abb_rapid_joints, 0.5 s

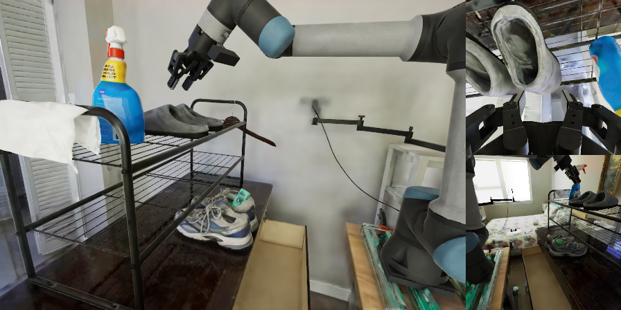R joints -177 -83 83 -130 -99 191, 674 133 467, 65 -12 -75, 18 98 0, 47. Camera 308 691 447, 33 -91 -26, -94 -35 5
MoveAbsJ [-176.7,-82.7,82.7,-130.5,-99.1,190.5], vmax, fine, tool0;
g_MoveTo 46.6;

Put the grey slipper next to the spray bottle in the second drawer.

MoveAbsJ [-182.9,-71.7,69.3,-104.8,-83.5,182.7], vmax, fine, tool0;
g_MoveTo 46.8;
